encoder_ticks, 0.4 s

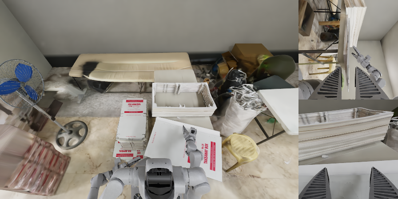R joints -72 2 14 -158 34 -78 -33, 470 -330 73, 80 -22 -56, -29 -95 -4, 113. L joints 105 34 -21 -101 -73 54 -67, 195 164 20, 48 -88 0, 0 0 100, 37. Camera -115 25 1262, 63 3 -78, 2 -100 -3
1223,2071,2210,255,2430,1164,1678,113,3238,2438,1804,897,1222,2668,1284,37

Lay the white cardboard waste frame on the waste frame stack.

1004,2102,2473,213,2606,1348,1871,89,3240,2448,1816,896,1202,2656,1295,36
